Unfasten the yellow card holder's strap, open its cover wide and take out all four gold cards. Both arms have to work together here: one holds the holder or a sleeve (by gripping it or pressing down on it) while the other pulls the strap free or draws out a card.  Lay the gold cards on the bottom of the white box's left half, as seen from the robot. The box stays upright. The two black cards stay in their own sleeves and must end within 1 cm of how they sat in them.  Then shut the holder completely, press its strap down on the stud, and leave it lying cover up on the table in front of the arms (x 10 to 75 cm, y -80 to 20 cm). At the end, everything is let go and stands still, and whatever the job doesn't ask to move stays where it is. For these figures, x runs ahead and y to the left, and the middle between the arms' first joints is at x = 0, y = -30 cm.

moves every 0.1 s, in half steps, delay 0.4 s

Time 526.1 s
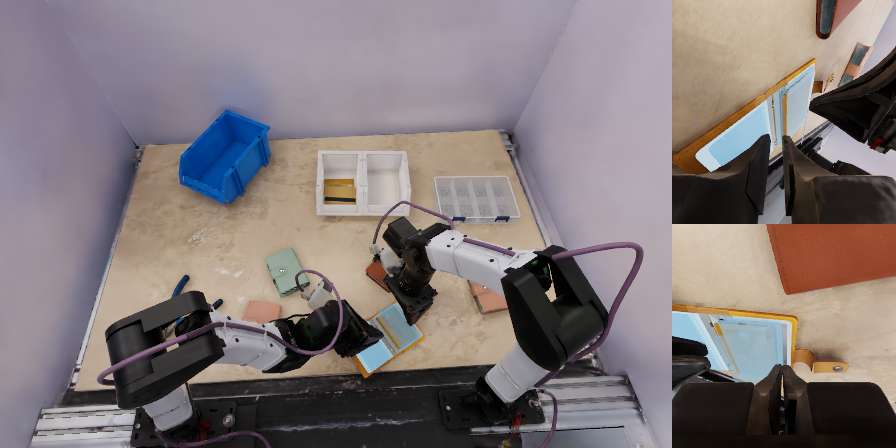C558 R539711319488599489582516554000 L521710311563564543553423536012

R498510501 L505494502
R498510501 L505494502
R498510501 L504494500
R498510501 L505494502
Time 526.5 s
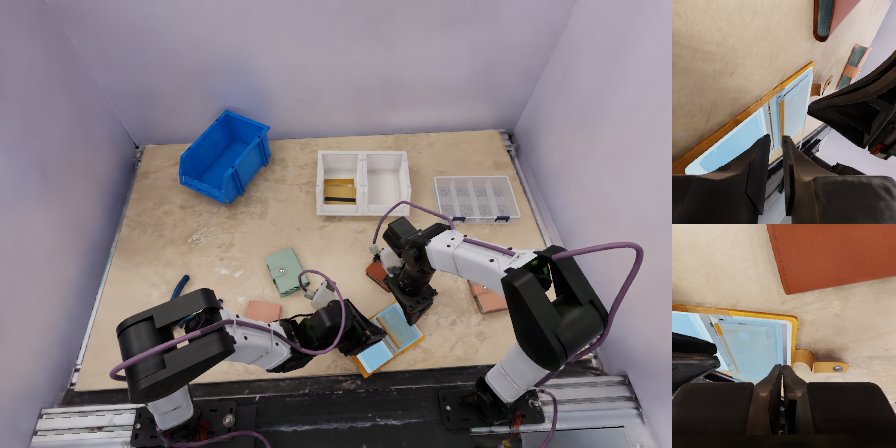C558 R539711319488599489582516554000 L523711312564563544552422536012

R498510501 L504494500
R498510501 L504494500
R498510501 L503494501
R498510501 L503494501
R498510501 L504494503
